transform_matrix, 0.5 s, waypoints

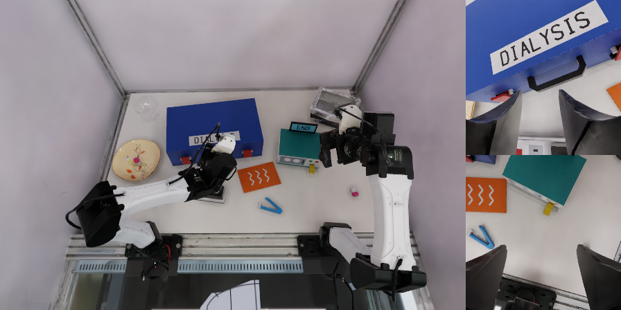R 223 -293 281, 67 20 -72, 30 -95 3, 80. L 285 93 162, 93 1 -38, -14 -92 -37, 40. Camera -179 -3 962, 50 3 -86, 0 -100 -3
right matrix: 0.677 0.304 0.670 0.223 0.235 -0.952 0.195 -0.293 0.698 0.025 -0.716 0.281; gripper: 0.080
left matrix: 0.351 -0.139 0.926 0.285 -0.397 -0.918 0.013 0.093 0.848 -0.372 -0.377 0.162; gripper: 0.040

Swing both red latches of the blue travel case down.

right matrix: 0.604 0.540 0.586 0.240 0.531 -0.821 0.210 -0.236 0.595 0.184 -0.783 0.243; gripper: 0.065
left matrix: 0.547 -0.025 0.837 0.279 -0.097 -0.995 0.034 0.117 0.832 -0.100 -0.546 0.143
